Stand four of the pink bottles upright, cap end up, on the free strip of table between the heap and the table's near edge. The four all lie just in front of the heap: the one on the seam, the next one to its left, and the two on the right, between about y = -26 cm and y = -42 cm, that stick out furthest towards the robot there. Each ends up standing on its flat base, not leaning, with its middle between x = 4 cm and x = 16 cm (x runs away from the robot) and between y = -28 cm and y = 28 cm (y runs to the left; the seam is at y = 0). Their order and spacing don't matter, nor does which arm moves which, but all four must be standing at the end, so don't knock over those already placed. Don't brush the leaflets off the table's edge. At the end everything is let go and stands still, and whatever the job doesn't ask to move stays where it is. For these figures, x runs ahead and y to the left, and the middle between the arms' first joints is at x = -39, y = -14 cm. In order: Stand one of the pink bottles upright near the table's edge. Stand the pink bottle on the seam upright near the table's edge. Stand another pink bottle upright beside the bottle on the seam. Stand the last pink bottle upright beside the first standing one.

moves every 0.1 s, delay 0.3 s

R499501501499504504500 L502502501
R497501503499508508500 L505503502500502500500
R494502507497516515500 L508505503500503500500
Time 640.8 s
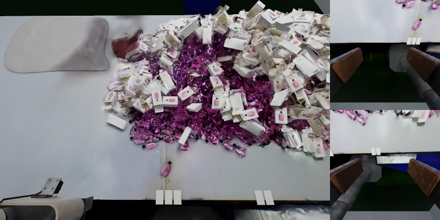C564 R626612237500600499600500496084 L438609237499600502600501500084

R490502509496522522500 L511506503500504501500
R489503512494529528500 L514509504500505501500
R487503515491534533500 L517512505500505500500
R488504516487536534495 L520514506500505500493
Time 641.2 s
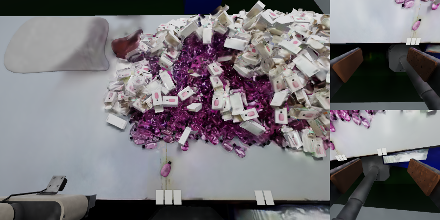C564 R623613239480598498595519475084 L440611238499600502600501498084

R488504516485537534495 L523516507500506500493
R487506516482536532493 L525518508500507501491
R486507517480535531494 L525518508500507501492
R487508516477534530493 L526518508500507500489
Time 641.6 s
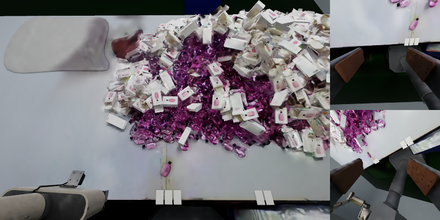C564 R616614246434575506548548427081 L448617242500600502600500492079

R487509516475533530494 L526519508500507500491
R486509517474532529492 L526519507499508500490
R486511516472532529493 L526519508499508500492
R483510518470531528492 L526519508500507500492
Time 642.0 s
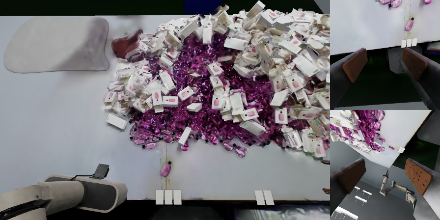C564 R609617254414543527483526405072 L458625246500600502599500484065

R481513515469528528493 L526519507500507501493
R482513516469528527492 L525520507500507501495
R483515516466527526494 L526521507500507500500
R484515518466527525494 L525521507500507500500
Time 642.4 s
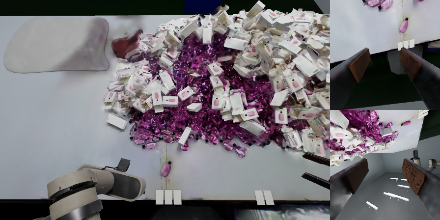C564 R601621262419524553442467426061 L468633250500600501597500476054

R482515518466527525495 L525521507500507500500
R483516519466527522500 L524521506499507500500
R482515520464528521500 L524521506499507500500
R481517519464528517500 L523522506500507500500
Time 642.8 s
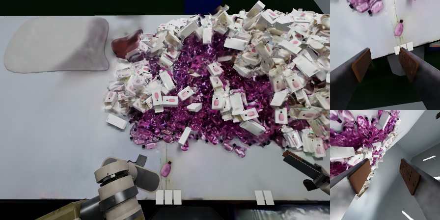C564 R594628270437528572445418484053 L478643254500600501595500467052

R479519517464527515500 L522524506500507500500
R479520515464529511500 L521525505500506500500
R480520514463531507500 L521525504500505500500
R480521513464532504500 L519526503500504500500
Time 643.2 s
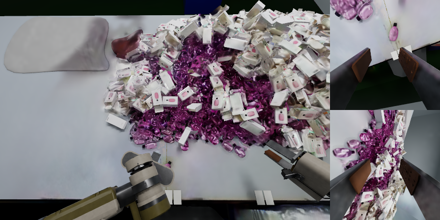C564 R587640279462560570483421559053 L487654258500600500591500459052

R485522513465534501500 L518527503500504500500
R482525509466535500500 L515526502500503500500
R483528508467536500500 L513526501
R482537506470536499500 L509523500
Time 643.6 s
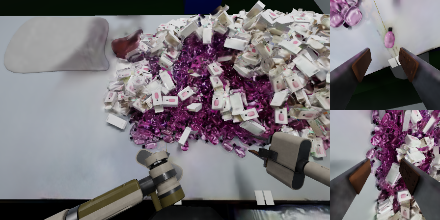C564 R581651284488591540529465589053 L494666261500600500589500455052

R486544508474536498500 L507520499
R487544505486520499500 L506515499
R491542504497505500500 L505512499
R497530501 L504507499
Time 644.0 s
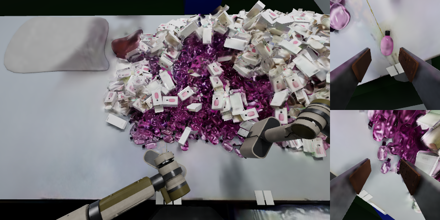C564 R575668288500600503571498570053 L496676261500600500589500455052

R499517498 L504504498
R501507499 L503501499
L503499499
R502498500 L503498499
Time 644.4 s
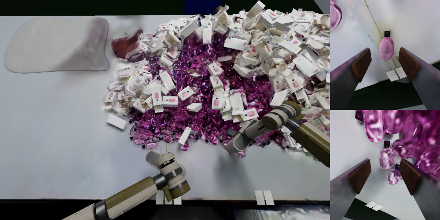C564 R573679288500600501574499568053 L496680261500600500589500455052

R502498500 L503498499
R502499500 L503498499
L502499499
hold
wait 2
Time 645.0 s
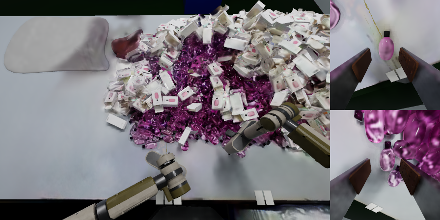C564 R573680288500600501573500568052 L497680261500600500589500455052

R493505494500501500528 L501503500
R486509488500501500528 L501506500
R489512489499500500508 L502507500500501500500
R493513493 L501508500500502500500
R498510497 L501508500
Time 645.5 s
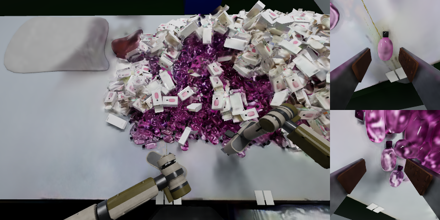C564 R571682285500600500574500567080 L497681261500600500589500454052

R501507499 L501508500500501500500
R501505500 L501507499
R501505500 L501507499
R500503500500500499460 L500504500
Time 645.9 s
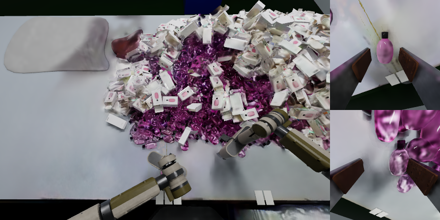C564 R570685284500600500574500567080 L498684261500600500588500452052

R500500500500500499460
R500500500500500500476
R500500500500500500490
R500500500500500500495
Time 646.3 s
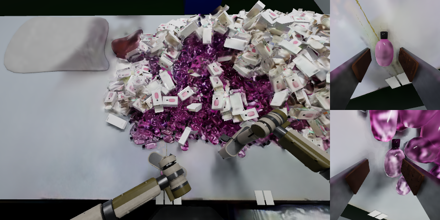C564 R570687285501600500574499567045 L498686261500600500588500452052

hold
hold
hold
hold
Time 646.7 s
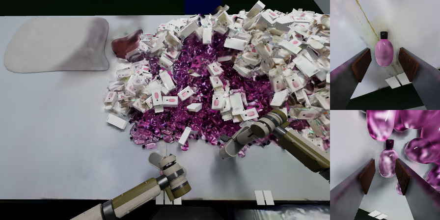C564 R570687285501600500574499567036 L498686261500600500588500452052

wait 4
R501499502500502501513 L500503500
R502498504500503501513 L500505500
R503504503 L500508499
R503510501 L500511499
R501510500 L500510499
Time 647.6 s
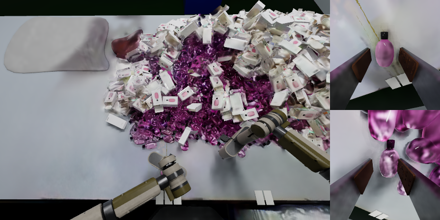C564 R570687285500600500575500566048 L498687261500600500588500452052

R500507500 L501507500
R500503500500500499478 L501504500499501500475
R500501500500500499478 L500501500499501500475
R499500500500500500491 L500500500500500500491
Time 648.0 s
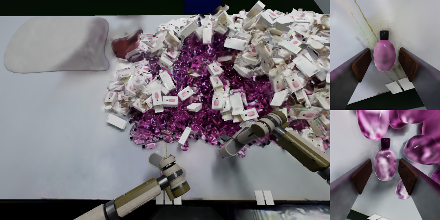C564 R571690285500600500576500565042 L498691261500600500588500452044

R500500500500500500491 L500500500500500500492
R500500500500500500492 L500500500500499500492
R502492501 L498493501
R503484502500501500490 L495485501
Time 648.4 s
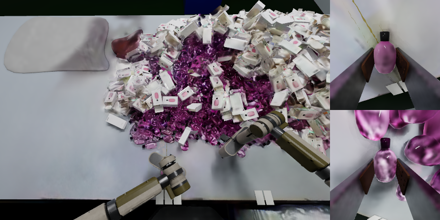C564 R571690285500600500576500565035 L498691261500600500587500451036

R502478502 L497479501
R501476501 L499476501
R500480502 L500480501
R500485502 L500485501
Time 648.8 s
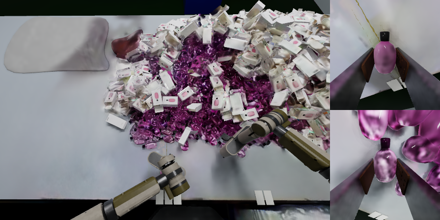C564 R571685285500600500576500565035 L497686261500600499587500451036

R501492501 L500492501
R501497501 L500498501
R500499500
hold
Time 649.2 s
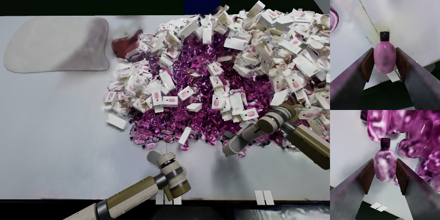C564 R571679286500600500576500565035 L497679262500600500587500451036

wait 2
R498497499504501502490 L498499499504499501490
R496495498508503503490 L495498499508500501490
R490494489515505505490 L487494497516499501490
R485493481521507508490 L480489495523497501490
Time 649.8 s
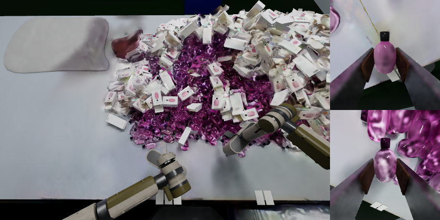C564 R570678285499600502577499564035 L497679262499600502588502452036

R483491475525509510490 L470488493527492497490
R482490475528511511490 L464489492530486492490
R479491473529510510490 L460492491530482489490
R478494472529510510490 L460494488528480487490
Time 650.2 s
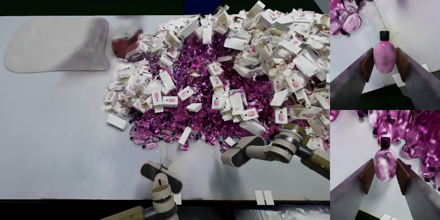C564 R564674280490594534585490552035 L489674261499594535591516461036

R473497472530510511490 L457497489527480487490
R467498469530509512490 L457499488527481487490
R470502467528510512490 L455504486528485488490
R473506467527511511490 L454505487531488491490
